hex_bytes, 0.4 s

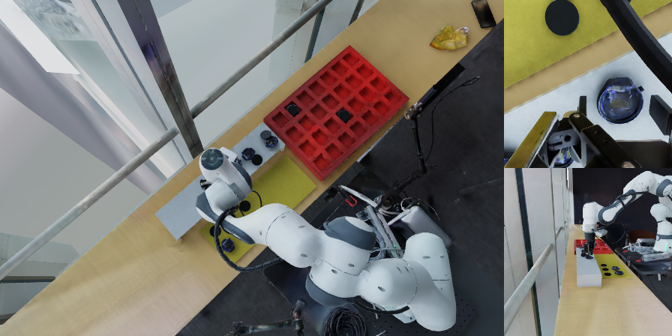R -102 1373 325, 1 100 0, -96 1 -27, 66. Camera 1466, 1 96 28, 100 -1 0

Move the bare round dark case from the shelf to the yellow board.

80680080980080080042F
